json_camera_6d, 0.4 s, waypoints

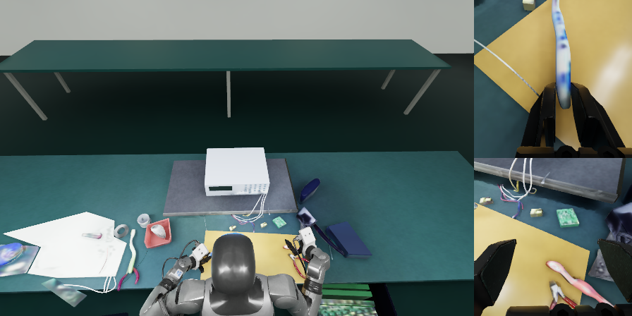R 258 356 965, -37 -19 91, 91 -26 32, 82. L -130 463 1023, 62 7 78, 61 59 -54, 14. Camera 1111, 1 -66 -75
{"right": {"position": [0.258, 0.356, 0.965], "rotation": [-0.175, -0.948, -0.266, 0.912, -0.258, 0.320], "gripper": 0.082}, "left": {"position": [-0.130, 0.463, 1.023], "rotation": [0.498, -0.805, -0.323, 0.605, 0.589, -0.535], "gripper": 0.014}}

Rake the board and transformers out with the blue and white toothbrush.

{"right": {"position": [0.258, 0.356, 0.965], "rotation": [-0.175, -0.948, -0.266, 0.912, -0.258, 0.320], "gripper": 0.082}, "left": {"position": [-0.134, 0.495, 1.021], "rotation": [0.519, -0.794, -0.318, 0.590, 0.601, -0.538], "gripper": 0.000}}
